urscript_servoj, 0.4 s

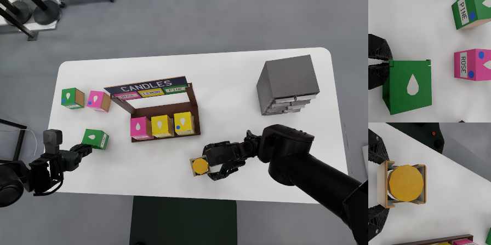R joints -93 -53 137 -92 -40 -15 39, 349 -155 36, -19 62 -76, 96 28 0, 62. L joints 63 118 16 -118 111 -3 32, 409 329 25, 48 -2 -88, -11 -99 -4, 3. Camera 305 -201 861, 24 16 -96, 4 -99 -15
servoj([-1.6285, -0.9281, 2.3829, -1.5974, -0.7025, -0.2690, 0.6806]) # right
rq_move(88) # right
servoj([1.1070, 2.0575, 0.2753, -2.0547, 1.9459, -0.0599, 0.5565]) # left
rq_move(247) # left

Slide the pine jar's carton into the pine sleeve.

servoj([-1.6055, -0.7987, 2.3302, -1.5712, -0.7814, -0.1902, 0.6524]) # right
rq_move(107) # right
servoj([1.0881, 2.0964, 0.2530, -2.0973, 1.8741, -0.0106, 0.4991]) # left
rq_move(255) # left
